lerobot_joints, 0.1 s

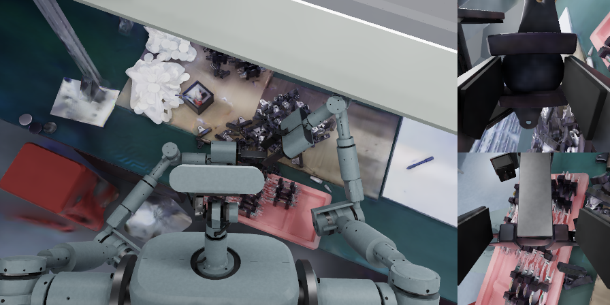R joints -19 95 -105 95 55 -117 143, 438 -145 202, -32 65 -69, 91 -1 -42, 73. L joints -143 -100 122 -76 -87 57 158, 422 -135 166, -1 -100 0, -42 0 -91, 50. Camera 44 -17 1339, 33 0 -94, 2 -100 1
{"right_j1.pos": -19.2, "right_j2.pos": 94.5, "right_j3.pos": -104.6, "right_j4.pos": 94.8, "right_j5.pos": 55.1, "right_j6.pos": -117.1, "right_j7.pos": 142.6, "right_grip.pos": 83, "left_j1.pos": -143.3, "left_j2.pos": -100.3, "left_j3.pos": 121.6, "left_j4.pos": -75.8, "left_j5.pos": -86.9, "left_j6.pos": 57.3, "left_j7.pos": 158.0, "left_grip.pos": 57}

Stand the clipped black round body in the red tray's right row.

{"right_j1.pos": -20.0, "right_j2.pos": 94.6, "right_j3.pos": -104.7, "right_j4.pos": 95.4, "right_j5.pos": 54.9, "right_j6.pos": -116.5, "right_j7.pos": 141.8, "right_grip.pos": 84, "left_j1.pos": -143.3, "left_j2.pos": -100.3, "left_j3.pos": 121.6, "left_j4.pos": -75.8, "left_j5.pos": -86.9, "left_j6.pos": 57.3, "left_j7.pos": 158.0, "left_grip.pos": 11}
